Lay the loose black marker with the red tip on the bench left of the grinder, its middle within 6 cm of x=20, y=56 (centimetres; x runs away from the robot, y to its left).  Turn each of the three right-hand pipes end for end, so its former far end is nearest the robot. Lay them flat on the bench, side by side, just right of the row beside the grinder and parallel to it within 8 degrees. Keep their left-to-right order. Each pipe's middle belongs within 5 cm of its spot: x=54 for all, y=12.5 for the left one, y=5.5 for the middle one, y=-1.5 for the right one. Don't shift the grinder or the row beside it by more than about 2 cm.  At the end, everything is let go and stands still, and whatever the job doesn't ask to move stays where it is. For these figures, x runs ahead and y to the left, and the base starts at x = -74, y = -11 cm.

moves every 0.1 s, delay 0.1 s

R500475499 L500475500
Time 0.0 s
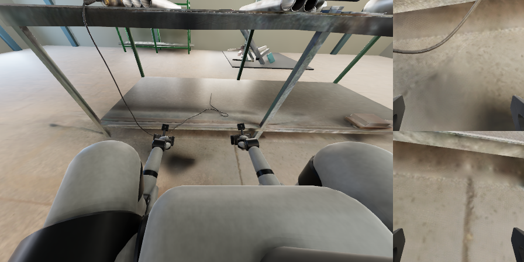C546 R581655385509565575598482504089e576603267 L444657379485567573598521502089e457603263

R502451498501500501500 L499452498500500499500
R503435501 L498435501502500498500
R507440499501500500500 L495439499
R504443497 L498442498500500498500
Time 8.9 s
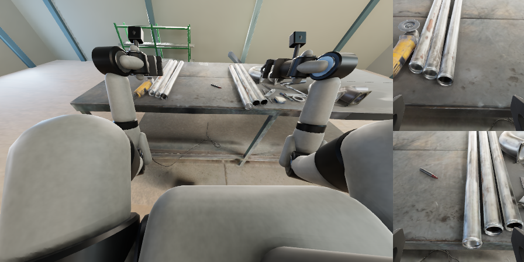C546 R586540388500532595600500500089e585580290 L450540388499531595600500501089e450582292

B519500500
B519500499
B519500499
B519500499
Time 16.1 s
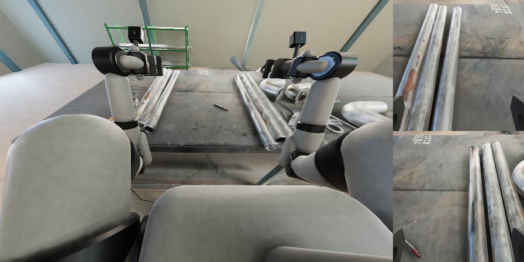C546 R587541389500532595600500500089e586580291 L450540389499531595600500501089e451582293

B519499500
B519499500
B519499499
B519499499
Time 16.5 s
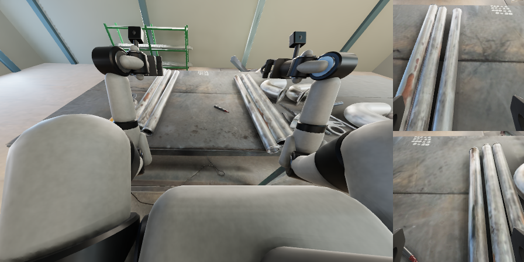C545 R581543390500532595600500500089e580582292 L445542390499531595600500501089e445584295

B519499499
B519499500
B519499500
B519499499
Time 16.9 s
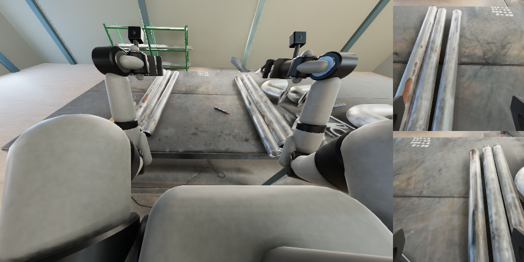C546 R581540386500532595600500500089e580579289 L444539386499531595600500501089e445581291

B519499499
B519499500
B519499500
B519499499
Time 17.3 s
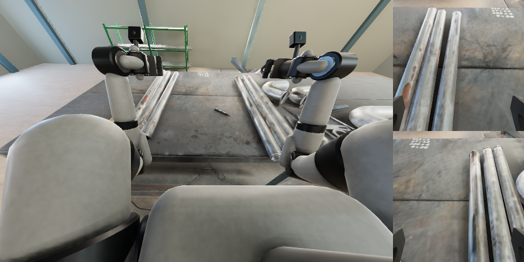C546 R586541384501532595600500499089e585581286 L450540385500531595600500500089e450582289

B519499499
B519499499
B519499499
B519498499
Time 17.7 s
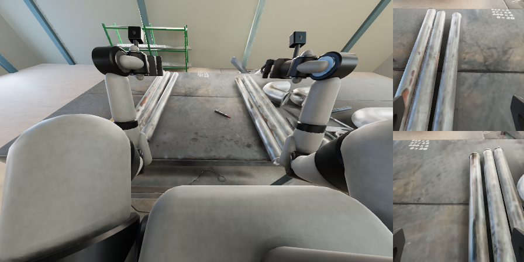C546 R585542388499532595600500501089e585582291 L449542387498531595600500502089e450583292

B519498500
B519499500
B519499499
B519499499
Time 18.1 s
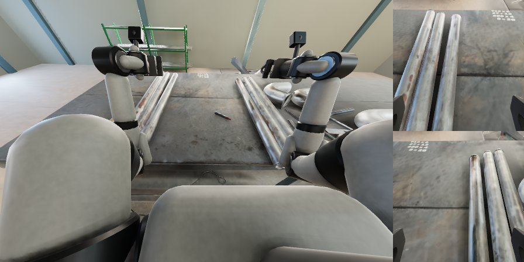C546 R586543390501532595600500499089e585583293 L450543391500531595600500500089e450584296

B519499500
B519499500
B519499499
B520499499
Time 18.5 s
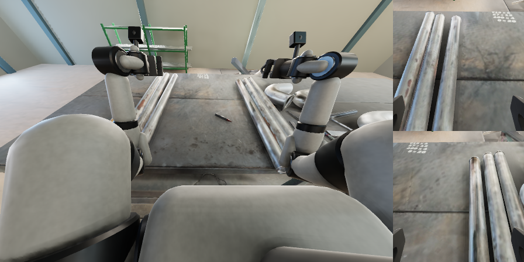C546 R586542385500532595600500500089e586582287 L450542385499531595600500501089e450584290

B520499499
B515499500
B509499500
hold
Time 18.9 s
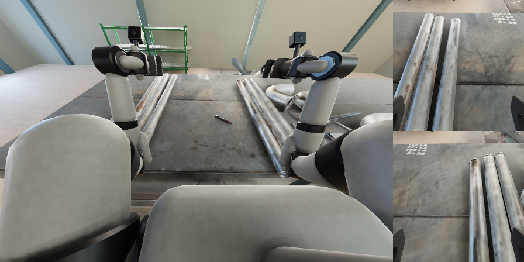C545 R586540393500532595600500500089e585580295 L450540393499531595600500501089e450582297

hold
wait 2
R497499502499499500500e501497501
R489500508499495500500e503493503
R476501516497490500500e506487505
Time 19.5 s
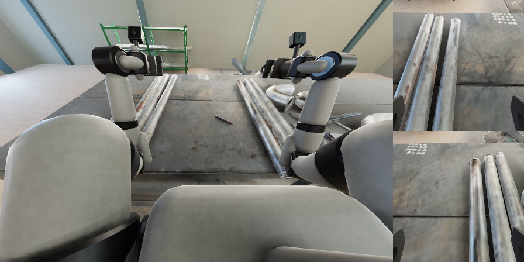C545 R585541393499533595600500501089e586579295 L450540392499531595600500501089e450582297

R466500522496487499500e509479508
R461502525495485498500e511473510
R458507525493483498500e513468510
R461515524491483498500e514464509
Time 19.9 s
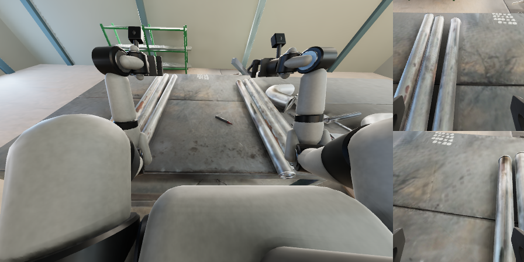C545 R571544402482540590598500519089e589572298 L450540392499531595600500501089e450582297

R467520521489485497500e514459508
R479526518488488496500e514456506
R494529513487491496500e514453503
R514531509487495496500e514452499
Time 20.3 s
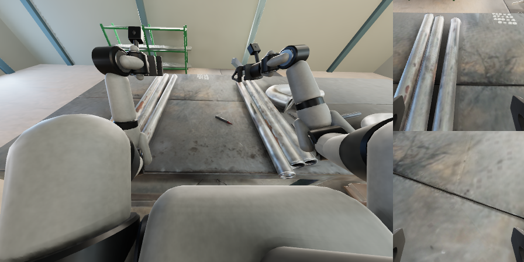C545 R558557410467555576592501539089e594557301 L450540392499531595600500501089e450582297

R533529505488499495500e513452496
R550525501489503495500e512453492
R564518496490506496500e511455490
R574510492492508497500e509458487
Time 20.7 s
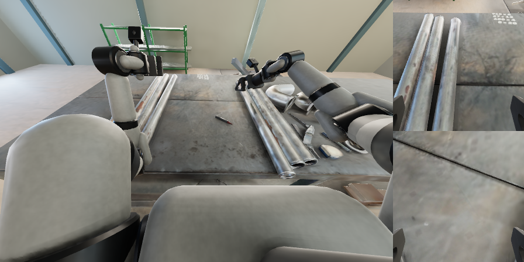C545 R570573411469571564591503540089e598540299 L450540392499531595600500501089e450582297

R580501489495510497500e508462486
R578494485497511497500e507466485
R571489483498510497500e506471485
R561487484499508498500e504477487
